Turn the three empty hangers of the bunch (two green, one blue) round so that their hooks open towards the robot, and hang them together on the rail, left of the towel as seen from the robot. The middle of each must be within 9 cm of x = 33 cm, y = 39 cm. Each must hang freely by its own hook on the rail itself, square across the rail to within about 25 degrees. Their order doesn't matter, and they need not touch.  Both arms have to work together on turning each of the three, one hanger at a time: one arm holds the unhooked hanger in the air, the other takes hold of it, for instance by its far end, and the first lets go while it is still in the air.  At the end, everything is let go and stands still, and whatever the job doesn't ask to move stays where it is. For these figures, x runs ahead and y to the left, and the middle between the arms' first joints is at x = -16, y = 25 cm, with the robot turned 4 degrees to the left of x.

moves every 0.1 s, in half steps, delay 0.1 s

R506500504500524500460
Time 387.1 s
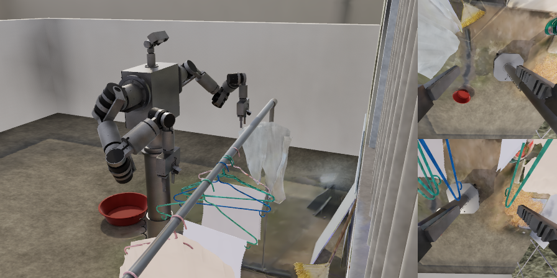C520 R456687613497600500465499406078e411642582 L556683811502600498466499406078e529639863

R510498505500550500460
R516498509501570502468e513482495 L497500503
R521496511501584502484e516476492
R524496512500588500494
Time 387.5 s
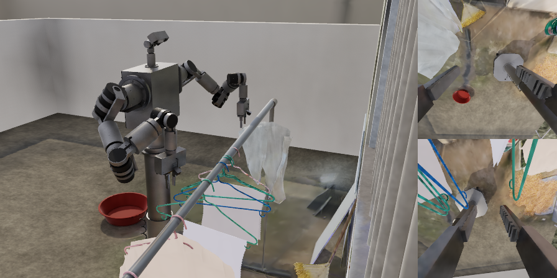C520 R459687615496600502424498436028e414641583 L556683811502600498466499406078e529639863

R525498514502590499500
R522498513502590499500
R522498513502592499500e508490499
R525500514502592499500e507488495
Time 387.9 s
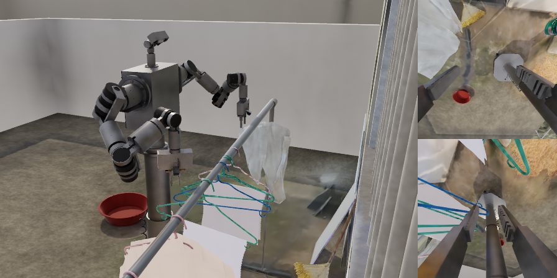C520 R464687619498600506400498501026e417642584 L556683811502600498466499406078e529639863

R525500510502590499500
R524502512501590497500
R523504515501592497500
R522504513501590497500
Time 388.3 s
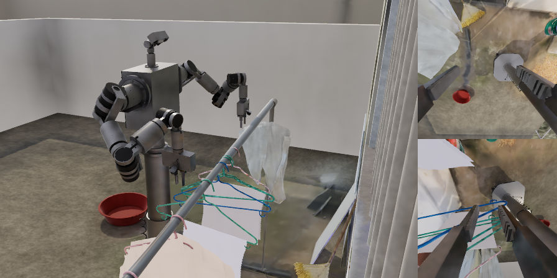C520 R469688622504600507425498566026e419642586 L556683811502600498466499406078e529639863

R524504512499590498500e514504510
R524508512499592498500e517502511
R524508512499590496500
R521510511499584496500
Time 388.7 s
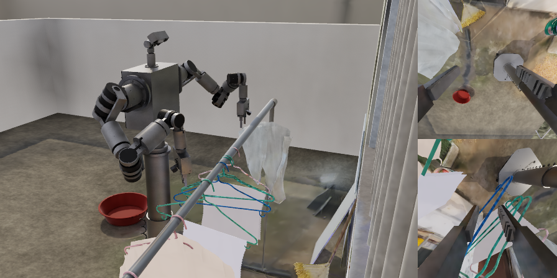C520 R474690625509600502486499599026e422645589 L556683811502600498466499406078e529639863

R519510512499578498500
R516508509499560498500e519500510
R510506505499542498500e513490501
R506500498499522498500
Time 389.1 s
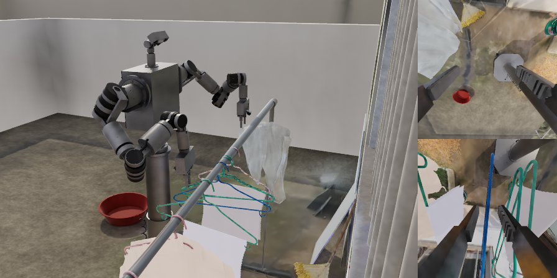C520 R476693628509600498532499595026e426647593 L556683811502600498466499406078e529639863

R503496497
R501496497
R500496496
R500498496
R501498497
hold
R499522498
R500544500
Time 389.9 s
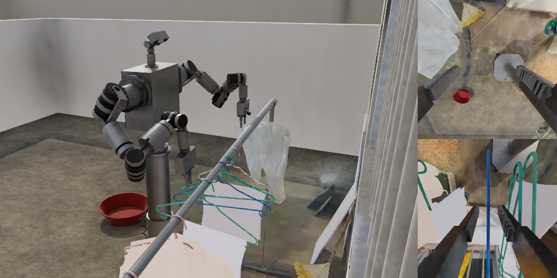C520 R478694628510599497535499594026e425647593 L556683811502600498466499406078e529638863

R498548501 Le508472521
R498540501 Le510462526
R498522501499500503474
R500506500499500503474e503494497
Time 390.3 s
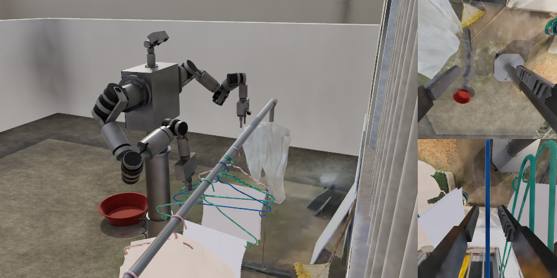C520 R477702627509600497535500594007e423649594 L556683811502600498466499406078e530635865

R500500500500500500493
R500500500500500500493
R500500500500500500493
R493484503501498502493
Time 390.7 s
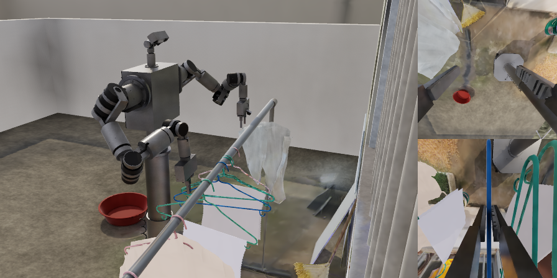C520 R477702628509600497535500594007e423648593 L556683811502600498466499406078e530634866

R486468503502498506493
R485460499503496507493 Le506470517
R482458496503494507493 Le507464519
R478462491504490505493
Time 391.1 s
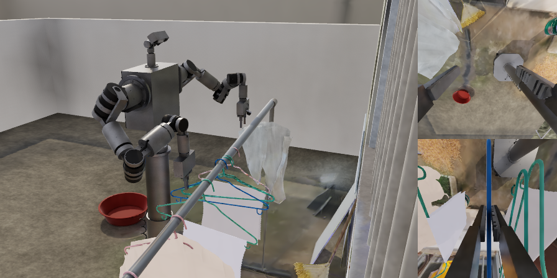C520 R473695628503600499532500595007e425645591 L556683811502600498466499406078e531632867

R476464488504488505493e496466472
R474468482505488507493e491464469
R473470478505486507493 Le506468515
R468474476504486505493 L495494491501506502460e511466507
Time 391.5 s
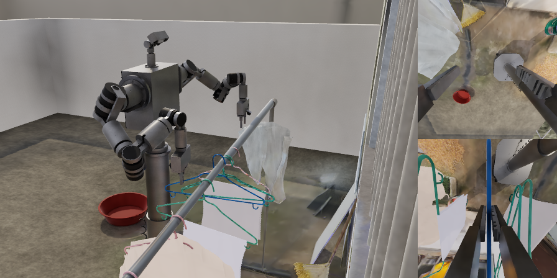C520 R468688624499600503522498598007e423640587 L555683811502600498466499406078e531630868

R465476475504486505493 L487488483501514502460
R460478472506486504493 L482484475501520502468
R457480469506484504493e458474469 L481482471501522504483
R456484461504482505493e451470467 L481480466501524504494
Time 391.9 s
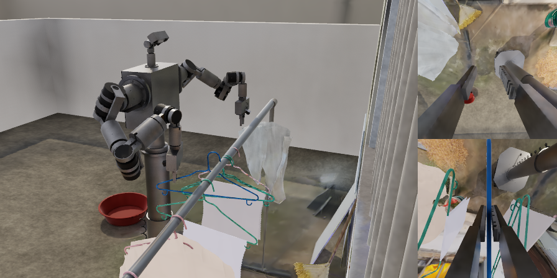C520 R459683619495600506510494599007e416637581 L552680807500600499454499411027e534626865

R455488455504482505493 L480480463501526502500
R448490436504478505493 L478482457499530503500
R443492421501472504493 L476482451499534503500
R443488410497468499493 L477482449500534500500
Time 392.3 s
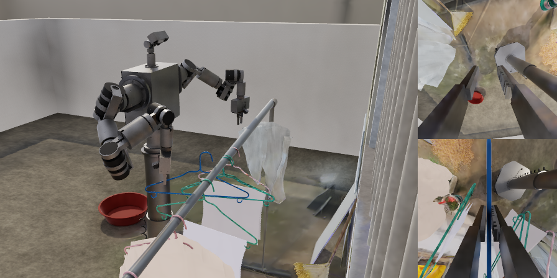C520 R449680605491599507490492599007e403631576 L548676797499600499435498424026e537625856

R445482403496466495493 L476482447499534498500
R449476404497468491493 L473484446497534499500
R453472409498468488493e400454490 L473486446497534499500
R464470420498466488493e418456497 L472488448498534501500
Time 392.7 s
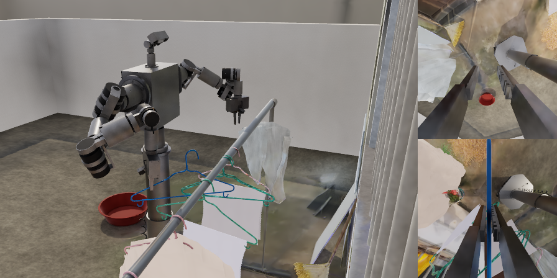C520 R438676585496600503462496593007e385625572 L543672786499600497418498443026e539624846

R471468428500466489493 L472488447496534501500
R489472453502466489493 L471488445496532500500
R505474473504468488493 L469490445496532501500
R532482512507466491493 L465492447496534501500
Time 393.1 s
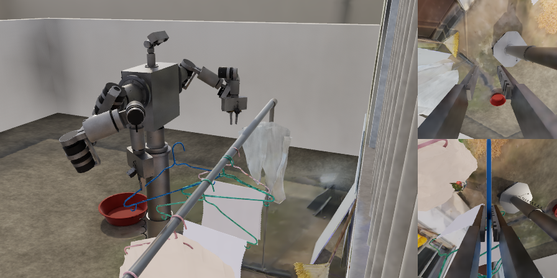C520 R435670575503600505438498579007e376621572 L537669774498600495406496466026e540623835

R554492542507464491493 L465492447495534504500e494506449
R566502569506466493493 L463494447496534506500e492508445
R568508586505472496493 L459496447496532506500
R567512594505476496493 L457496448498532505500
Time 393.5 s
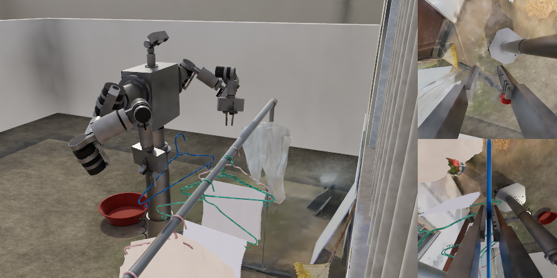C520 R448670588507599511422498562007e387624572 L529667763493599492401492491026e538624824

R562514597504480499493 L455494448498532507500
R556516599502482499493 L453496449499532509500
R555518601502484499493 L452498452500532511500e480500441
R550518601502486499493 L450498452500532511500e478500440
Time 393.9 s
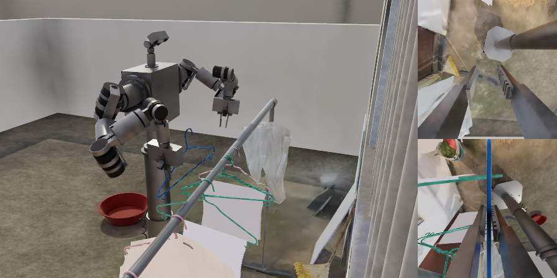C520 R460673609505599514414497552007e405630575 L519666752485599494402486517026e535623812

R547520602502486499493 L449498455502530512500
R542520606502486499493e588532548 L456498461502526510500
R538518608500488500493e589532556 L462498467501522508500
R532516610500490500493 L473500478502516506500
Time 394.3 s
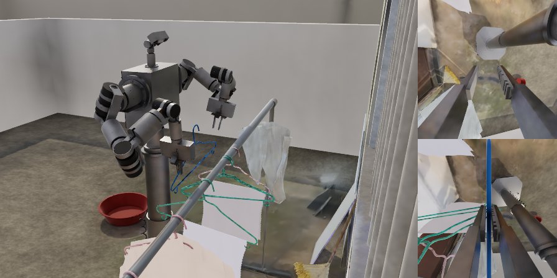C520 R469677631504599515410497544007e423634584 L509666743476597499409478536026e531622802

R530514610499490498493 L479502484501512504500
R526510610497490499493 L491502493
R521506607496490500493
R517500592496492500493e565508578 L502504499
